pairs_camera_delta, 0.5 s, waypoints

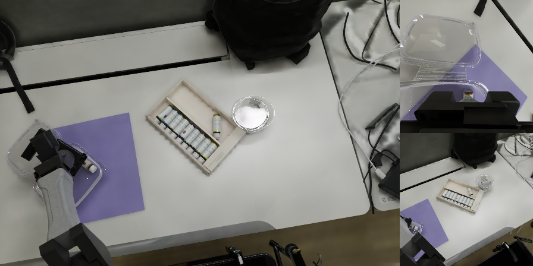R -374 91 1080, -21 -10 97, 55 -83 3, 20. Camera 1089, 0 -28 -96

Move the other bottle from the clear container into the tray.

position x=+3 y=+2 z=+5 rotation rx=-0.2 ry=-0.4 rz=+0.6 grip=-7
